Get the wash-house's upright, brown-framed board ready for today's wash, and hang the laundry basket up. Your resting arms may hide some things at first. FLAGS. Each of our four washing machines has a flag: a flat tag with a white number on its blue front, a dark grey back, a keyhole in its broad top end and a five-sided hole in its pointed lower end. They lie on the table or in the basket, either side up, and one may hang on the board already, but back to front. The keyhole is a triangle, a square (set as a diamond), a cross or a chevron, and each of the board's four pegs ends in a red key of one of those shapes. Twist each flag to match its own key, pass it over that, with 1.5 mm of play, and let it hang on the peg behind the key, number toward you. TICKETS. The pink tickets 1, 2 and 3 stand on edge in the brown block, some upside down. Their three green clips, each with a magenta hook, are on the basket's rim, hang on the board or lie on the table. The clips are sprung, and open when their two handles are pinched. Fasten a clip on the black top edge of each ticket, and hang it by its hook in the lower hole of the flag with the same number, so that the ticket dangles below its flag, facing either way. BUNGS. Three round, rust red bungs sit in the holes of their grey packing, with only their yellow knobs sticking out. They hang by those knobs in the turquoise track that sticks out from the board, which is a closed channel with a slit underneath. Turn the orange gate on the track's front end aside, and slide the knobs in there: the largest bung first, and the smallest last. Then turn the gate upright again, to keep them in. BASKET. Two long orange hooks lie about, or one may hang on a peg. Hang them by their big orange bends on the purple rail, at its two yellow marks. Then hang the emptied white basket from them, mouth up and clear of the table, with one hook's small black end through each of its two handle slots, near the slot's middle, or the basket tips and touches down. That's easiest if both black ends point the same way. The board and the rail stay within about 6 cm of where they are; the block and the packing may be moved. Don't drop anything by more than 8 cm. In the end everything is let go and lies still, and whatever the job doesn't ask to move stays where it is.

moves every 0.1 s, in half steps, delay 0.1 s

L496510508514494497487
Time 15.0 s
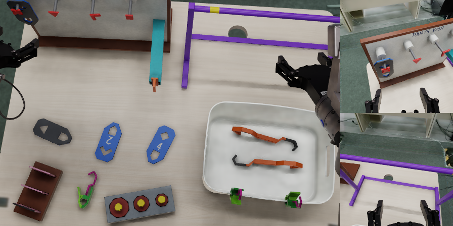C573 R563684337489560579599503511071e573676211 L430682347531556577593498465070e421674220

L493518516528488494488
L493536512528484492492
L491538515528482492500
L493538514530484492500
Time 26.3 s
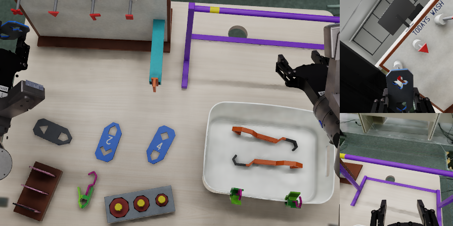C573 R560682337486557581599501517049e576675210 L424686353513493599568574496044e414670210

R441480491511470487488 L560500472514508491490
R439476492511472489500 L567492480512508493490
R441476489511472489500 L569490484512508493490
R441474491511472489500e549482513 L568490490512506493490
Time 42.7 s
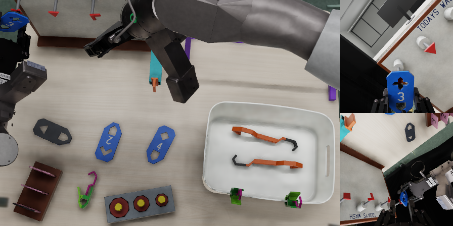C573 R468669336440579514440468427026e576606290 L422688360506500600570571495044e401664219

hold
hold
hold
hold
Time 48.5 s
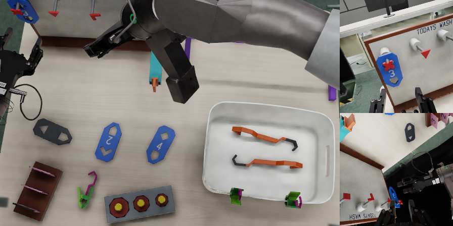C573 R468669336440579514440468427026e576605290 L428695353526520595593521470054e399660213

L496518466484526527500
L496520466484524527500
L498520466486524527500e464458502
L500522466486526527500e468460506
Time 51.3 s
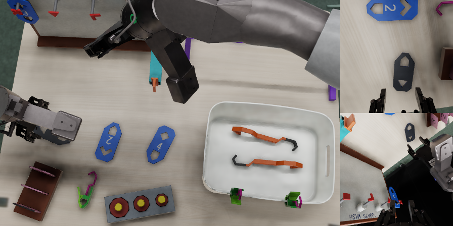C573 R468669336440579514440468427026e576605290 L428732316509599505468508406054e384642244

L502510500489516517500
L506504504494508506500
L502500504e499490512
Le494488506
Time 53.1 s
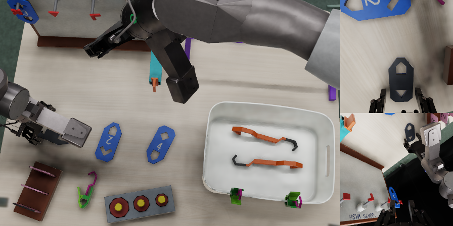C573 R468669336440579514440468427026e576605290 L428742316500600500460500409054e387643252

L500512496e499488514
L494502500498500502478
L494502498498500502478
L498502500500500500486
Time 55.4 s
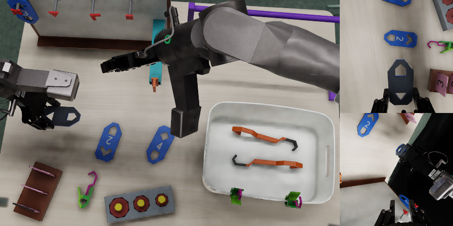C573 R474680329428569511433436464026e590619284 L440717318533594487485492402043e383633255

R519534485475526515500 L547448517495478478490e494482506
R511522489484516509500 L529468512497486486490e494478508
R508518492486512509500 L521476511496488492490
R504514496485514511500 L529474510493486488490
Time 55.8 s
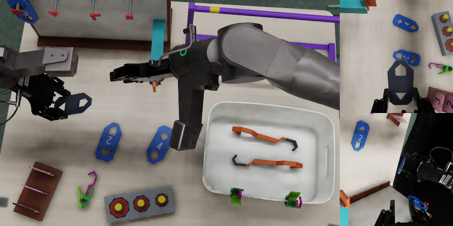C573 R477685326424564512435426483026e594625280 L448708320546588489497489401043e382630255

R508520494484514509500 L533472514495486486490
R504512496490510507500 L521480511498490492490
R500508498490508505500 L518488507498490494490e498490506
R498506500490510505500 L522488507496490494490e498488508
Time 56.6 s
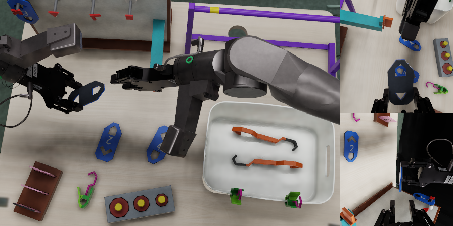C573 R476688325420558514442419502026e596630277 L456703322556583491511482402043e382630257

R500506500494506504500 L514492503496494498490
R502506502494506502500 L514492505498494498490
R502504502 L510492505e498490504
R504502504 L504494502e498488504
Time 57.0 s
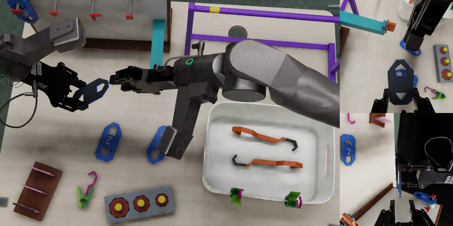C573 R476689325419557514444418507026e596631276 L459702323557582492516479403043e383630258

R504502502 L498496502
R504502502 L500496502
R504502502 L502496502
hold
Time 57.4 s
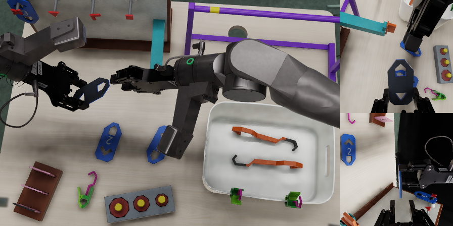C573 R476689325419557515444418508026e596631276 L459702323557582492516479403043e382629258

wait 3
R484510501502498504500
R472518500504496508500
R468522494502494506500
R480516495502496504500
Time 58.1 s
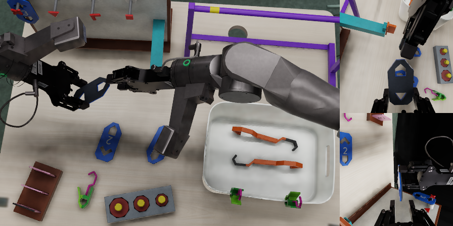C573 R473691326417554515446416505026e594633276 L459702323557582492515479403043e382629258

R482512499
R484512499
R482510499
R484508501
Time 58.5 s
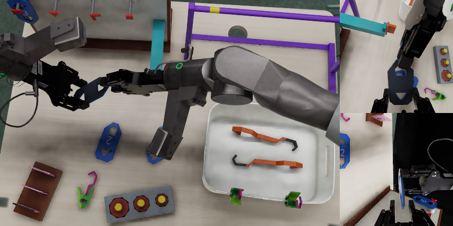C573 R470694326416553514447415504026e591635277 L459702323557582492515480403043e382629258

R486506501
R486506499
R484508499
R490506499
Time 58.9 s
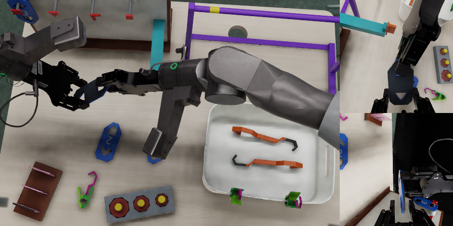C573 R468695326416553514447415504026e589636278 L459702323557582492515480403043e382629258

R494502498500498500475
R498500498500498500475
R496498498500500500486
hold
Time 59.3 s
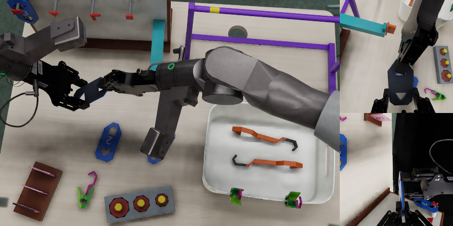C573 R467696326416553514447415504005e588636278 L459701323557581492515480403043e382629258

hold
hold
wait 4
L500500500500500500515
L500500500500500500515
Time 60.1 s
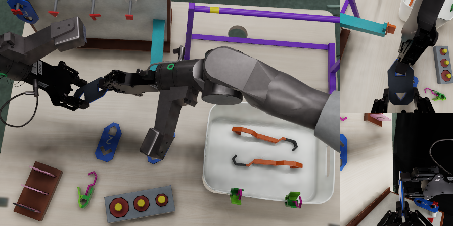C573 R467696326416553514447415504005e588636278 L459701323557581492515480403045e382629258

L500500500500500500512
hold
hold
hold
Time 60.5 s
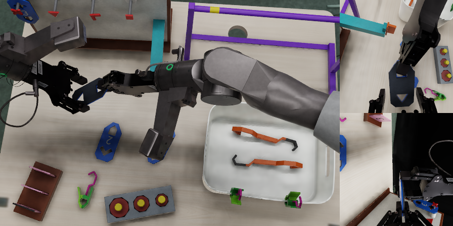C573 R466695326416553514447415504005e588636278 L459701323557581492515480403058e382628258

hold
L490486501
L480472501
L474464506
L474464506
R525494511492508506496 L484474505499488490500
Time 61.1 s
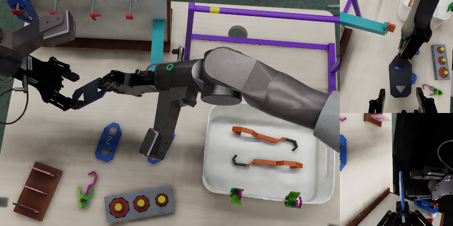C573 R466695326416553514447415504005e588636278 L455696323557581492515479403058e381626256

R549490519485518511496 L492482504501476480500
R557488521479522513496 L492494500499472478500
R551484513477520515496 L494496498499472478500
R545484507475518517496 L496496498499472478500
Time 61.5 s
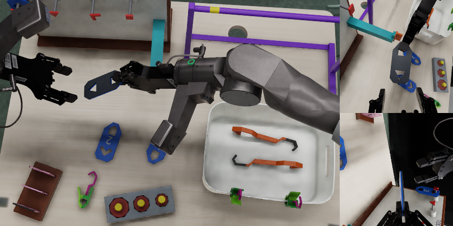C573 R475693330414548518456413520005e594637274 L454692325569572503528476407058e377623250

R540484502473516518496 L498496498497472478500
R532482498473514518497 L500496500497472478500
R528482498475512517497 L500496500499472478500
R522484499473510518497 L502496500499472478500
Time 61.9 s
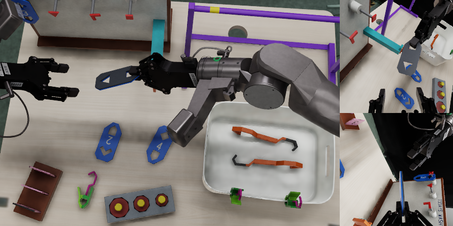C573 R482689331410540520471414542005e600638269 L455689327579559518543470415058e375620243

R520486499473510518497 L504498500497472478500
R516486503473510518497 L506498500497474478500
R514488503473510520497 L506498498497474478500
R508488508473508522497e497520486 L508500500497472478500
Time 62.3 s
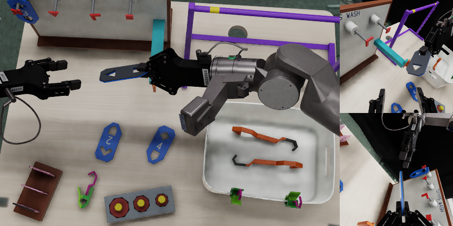C573 R486685331407531519486421560005e603639267 L456686329582544536554461425058e373617239

R507492510473506522497 L510500499497472478500
R499492514473506522497 L512500497497474478500
R493494516475506521497 L512500499497474476500
R487496521475506523497 L512500499497474476500
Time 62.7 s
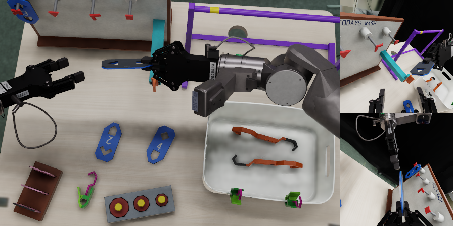C573 R487682334404519519502434575005e601642265 L457684332579531553561451438058e373617237

R483500523475504523497 L514500499497474476500
R477504523475504523497 L514500501497474476500
R473504526475504523497 L516500501497472476500
R469506522475504523497 L516500501497472476500
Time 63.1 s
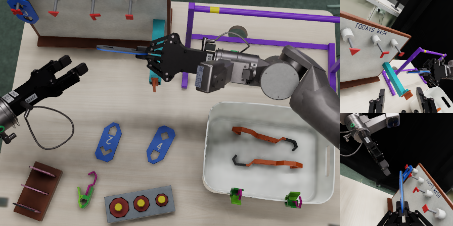C573 R484681339402506521515450585005e594647267 L458682334571518568563440451058e373620236

R465506522475506523497 L516500499497474476500
R461508514475506523497 L514500501499474476500
R457508511475504523497 L514500503498472474500
R456508505475504521497 L512502501497474476500
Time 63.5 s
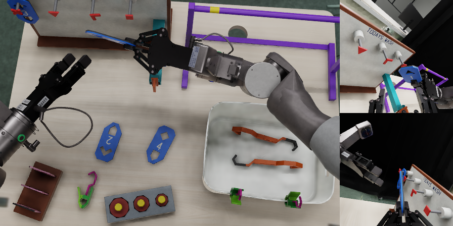C573 R478682344404493525526470592005e583652268 L460681336557507582560429464058e375627237

R462506500479504519497 L512504499497480480500
R468506496483504515497 L510502499497484484500
R474504496487504511497 L508504500497488486500
R478502495488502507497 L506502500499490490500
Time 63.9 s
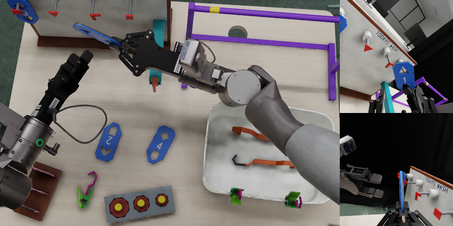C573 R471683344406485530532486594005e575657267 L461681337545501589555421474058e378635237

R482500495490502507497 L504502500500490492500
R482498495492502506497e485514489 L504504500500492492500
R482500493492502506497 L504504498498494492500
R484498495492502508497 L502504500498492494500
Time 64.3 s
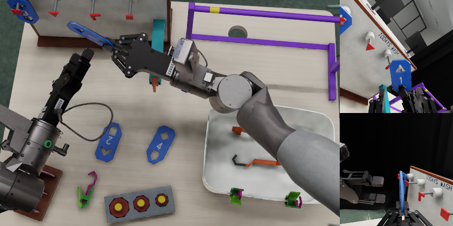C573 R468683344407483533535494594005e573659266 L461681338539499592552418477058e380639236

R486500495492500506497 L502500500500494494500
R490500495 L506500498
R494500496
R496500498
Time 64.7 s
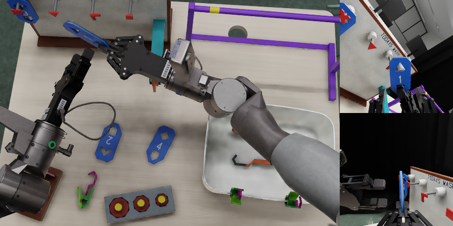C573 R467683344408482534535498594005e571660265 L462681338536498593550416479058e381641236

R496498498
R498498498
R498498498
hold
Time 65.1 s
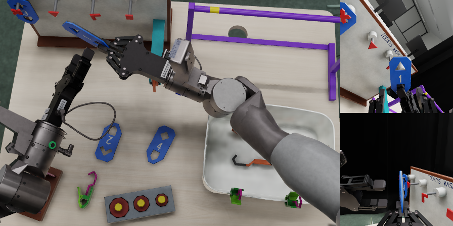C573 R466683344408482534535498594005e571660265 L462681338536498593550416479058e381641236

hold
L513502511
L521504523500498500500
L523502525
L515502513
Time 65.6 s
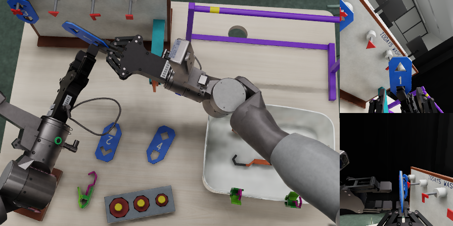C573 R466683344408481534535498594005e571660265 L464681340535498594550416480058e383644238

L509500512
L507502514
L507500516
L505500514
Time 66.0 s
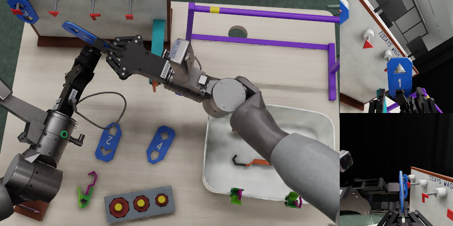C573 R466683344408481534535498594005e571660265 L466681343535498594550416480058e385646239

L505500514
L505500514
L505498514
L503498510
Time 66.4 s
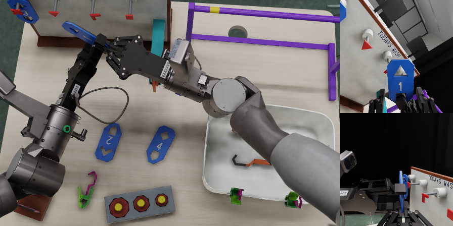C573 R466683344408481534535498594005e571660265 L467682346535498594550416480058e386647240

L500498506500500500474
L500500502500500500474
L500500502500500500483
L502498502500500500489
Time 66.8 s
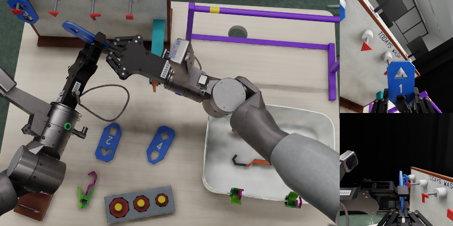C573 R466683344408481534535498594005e571660265 L467682346535498594550416480044e386648241

L500498502500500500489
L500498500500500500489
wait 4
R500502498500500500522
R500500498500500500522
R500500500500500500517
hold
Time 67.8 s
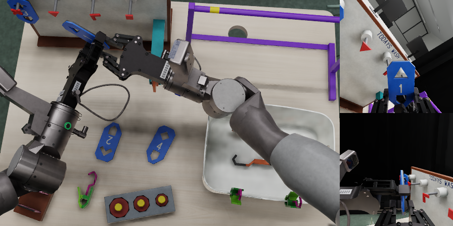C573 R466683343408481534535499594024e571660265 L467681347535498594550416480044e386648241

hold
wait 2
R518502495
R537506486
R549512483
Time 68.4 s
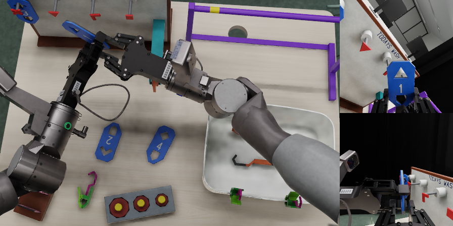C573 R468683343408481534535498594025e573660264 L467681347535498594550416480044e386648241

R547512481
R545514483497502484500 L498502504500498502490
R545516483492504468500 L494504506500496502490
R551512479492502466500 L496502506500494500490
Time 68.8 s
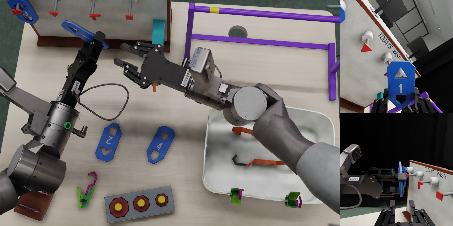C573 R477687340407490536536498593025e584659261 L467681347534498594551416480044e386648241

R557514475494500466500 L496502506500494500490
R560520472494502466500 L496504504500496500490
R561520474494502468500e564470468 L494506504500496502490
R559522473494502472500e554474469 L494506504500494500490
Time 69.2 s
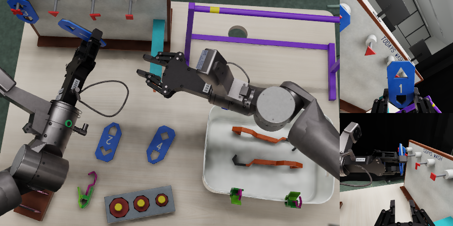C573 R488691335408515537536494593025e601651257 L465682348530498595552417482044e387649241

R561520476494502474500 L494504504500494500490
R561526474492502474500 L494504502500494500490
R561522476494502474500 L494506502
R561526474494502474500 L496506502498496498490
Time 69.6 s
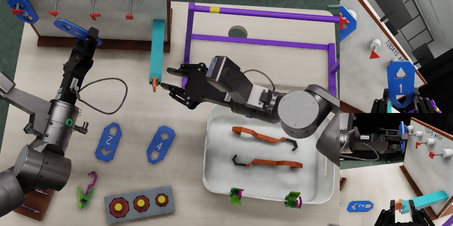C573 R500696330414534537536492593025e610645252 L463682349526498597553417484044e388650241

R559524477495502476500 L494508502498494498490
R559526477495502476500 L494504502500494498490
R559526477495502476500 L492506502500494498490
R559528477495502476500e522482473 L492506502e509514487
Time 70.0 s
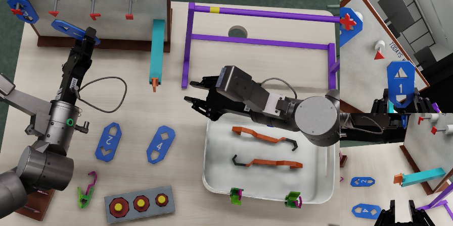C573 R512702325422551536536490593025e617639247 L461684350522498598553416486044e389651241

R559528477495502476500e520484473 L492506502500494498490e509516485
R559528475495502476500 L490506503500492498490
R559530475495502476500 L492506502500494498490
R557530475495502476500 L492506504500496498490
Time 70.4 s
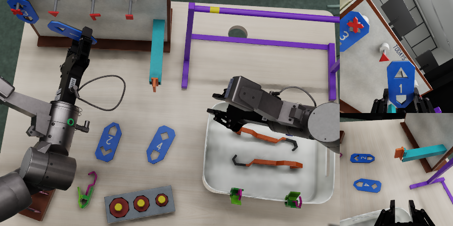C573 R524708320433565535535487593025e621635243 L459684350518497598553416488044e391653240

R557530477494502474500 L492506504498494498490
R557530477494502474500 L492504504498494498490
R555530477492502474500 L494504504500496498490e513516485
R555534477492502472500 L494504504500494496490e515518483
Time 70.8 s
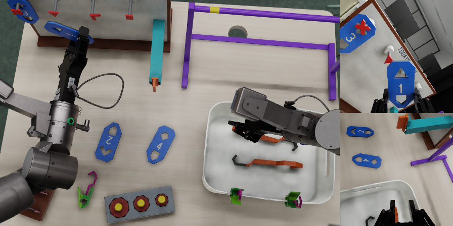C573 R536715315447578533534485593025e624632240 L458685351514498599552415491044e392655239

R555534479494502470500 L492508502500494496490
R553534479492502468500 L492506504500494498490
R549534479490502467500 L492506504500494498490
R523518489495500480500 L498502502
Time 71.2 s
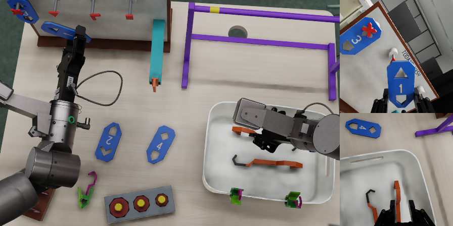C573 R549722311467590528533483593025e624630241 L456687352510498599551414493044e394657238

R514518493497500480500 L496502504500496498490
R526526492494500472500 L494504504e513514487
R512518493495500482500 L498504504e513514483
R508518500495502478500e477522525 L494506502498496498490
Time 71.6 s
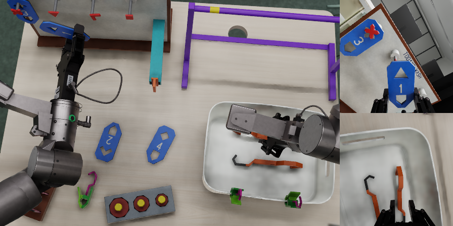C573 R554727309483595525530481593025e622632245 L455687353508497600551414494044e395659237

R510524499492502470500 L494506504496494498490
R494516498495500482500 L496504502
R494504500 L503498510
L503498516
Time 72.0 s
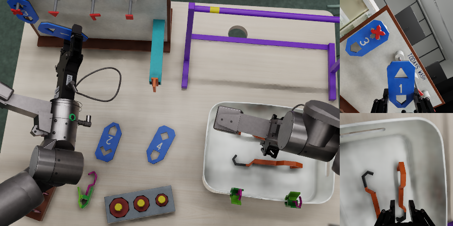C573 R555730309497598521528480594025e617636250 L454688354505499600550414497044e397660236

L503498518e514512497
L503498516e514512495
L501502514
L501502514
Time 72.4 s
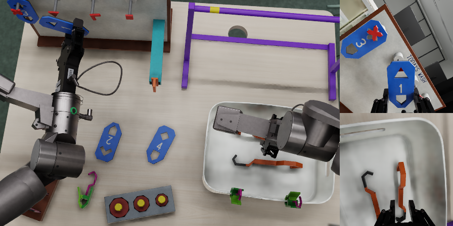C573 R555730309497598521528480594025e617636251 L454688357505499600550414497044e398662236

L501498514
L503498510
L502498504
hold
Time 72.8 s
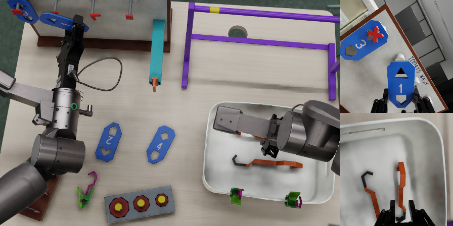C573 R555730309497598521528480594025e617636251 L454688359505499600551414497044e399662237

hold
L502498504
L502498506
L502498506
L502500506
L502500508
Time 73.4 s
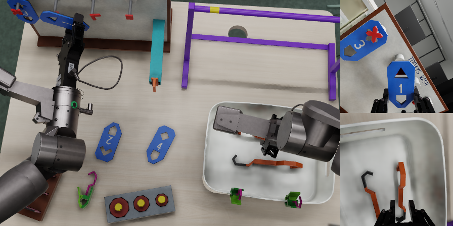C573 R555730309497598522528480594025e617636251 L454688359505499600550414497044e400662238

L501500510
L501498512
L503498512
L502498508
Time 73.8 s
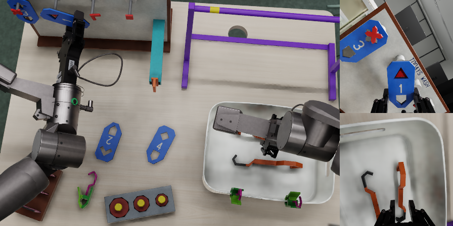C573 R555730309497598522528480594025e617636251 L454688361505499600550414497044e400662238

hold
hold
hold
L500500508
L501500514
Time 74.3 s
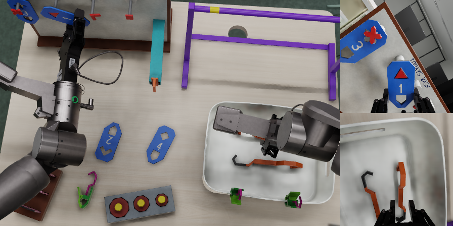C573 R555730309497598522528480594025e617636251 L454688362505499600550414497044e401663239

L497500512501500514490
L492504506502500528490
L488508501502500534490
L488510501502500536490
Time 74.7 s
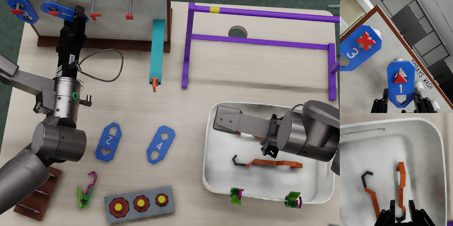C573 R555730309497598522528480594025e617636251 L453688364505499600561421496044e400662242

L488508501502500536490
L488508501500500536490
L486506503502500536490
L486506503502500536490e496496500
